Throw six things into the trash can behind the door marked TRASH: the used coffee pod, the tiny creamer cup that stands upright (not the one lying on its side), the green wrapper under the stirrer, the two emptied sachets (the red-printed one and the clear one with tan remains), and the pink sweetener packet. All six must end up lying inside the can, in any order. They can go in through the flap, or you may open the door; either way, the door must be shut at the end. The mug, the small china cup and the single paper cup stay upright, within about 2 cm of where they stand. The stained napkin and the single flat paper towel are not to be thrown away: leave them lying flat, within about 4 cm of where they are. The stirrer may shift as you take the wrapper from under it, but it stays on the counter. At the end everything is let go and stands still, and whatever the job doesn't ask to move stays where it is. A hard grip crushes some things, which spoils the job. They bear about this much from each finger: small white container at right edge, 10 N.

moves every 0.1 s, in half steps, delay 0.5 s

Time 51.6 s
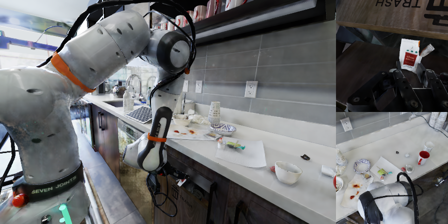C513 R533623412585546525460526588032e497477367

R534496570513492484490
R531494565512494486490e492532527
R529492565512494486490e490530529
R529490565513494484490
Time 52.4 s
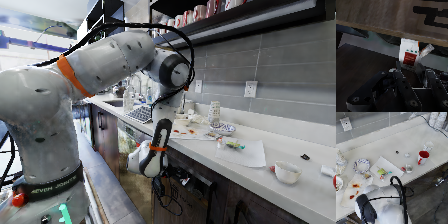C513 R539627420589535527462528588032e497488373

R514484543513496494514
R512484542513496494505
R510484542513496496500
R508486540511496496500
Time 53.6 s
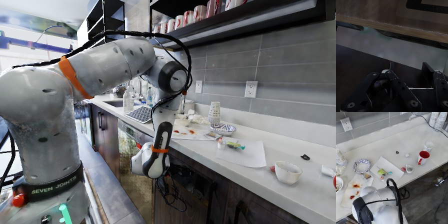C513 R542626427591528531462525589054e496492377

R500496500
R500496500
R500496500
R500496498
R500496498
R502496498
R502496498
R500496498
R500496498
R500496498
R490494482497502510500
R479490465493502517500
R462486440490500529500
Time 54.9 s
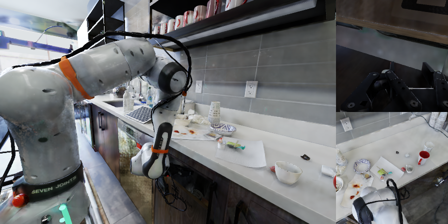C513 R542626428591528532461525589054e496492377

R450482418486502536500
R457480421489502531500
R452476412491504533500
R445480405491504535500
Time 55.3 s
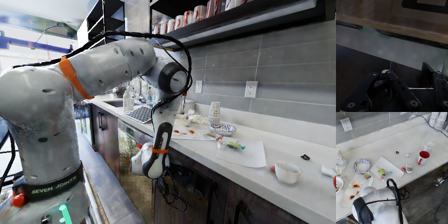C513 R541626428590529531461526588054e496490376

R452486416491506531500
R448484411491506531500
R445486407491508531500
R450490418494508529500e496444443
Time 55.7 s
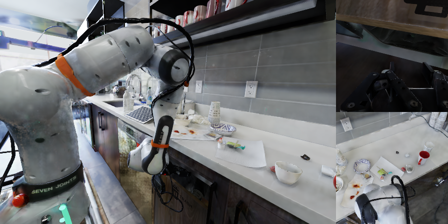C513 R536624420585542531456525586054e497481370

R447488411494508527500e495444439
R439490404494508529500
R437496406494506529500
R428468400485504530500
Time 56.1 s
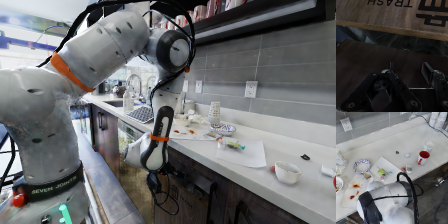C513 R529622411579554529452524585054e496472364

R422436399481502534500
R428396412475500531530e376356435
R441362420470500528530e332342436
R457340437470500524526
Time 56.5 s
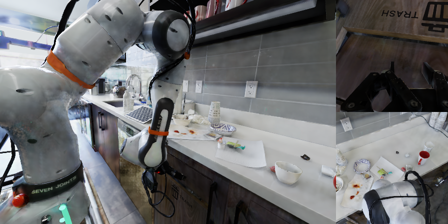C513 R525618402574561527451523584054e493463357

R465330450473500520517
R474328468483504520507
R481332481491508519500
R496344499505514521500
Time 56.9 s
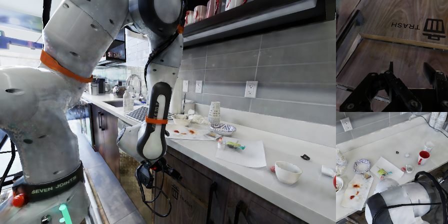C513 R518608394565572523444526579067e482449350

R510356514515518522500
R530396527519516523500
R545432537519510523500
R554460546521506523500
